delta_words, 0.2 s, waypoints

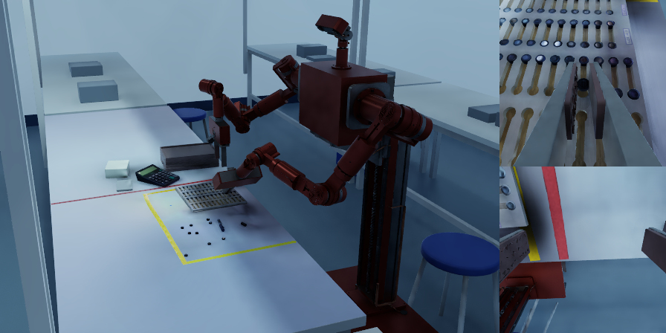R -122 768 2186, 2 100 3, -32 -3 95, 94. L -87 804 1944, -33 64 70, 91 1 42, 9. Camera 839, 0 34 94, 100 0 0

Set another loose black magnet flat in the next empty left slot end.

R right 0 tipaway 0 L down 3 tipaway 0 close 9
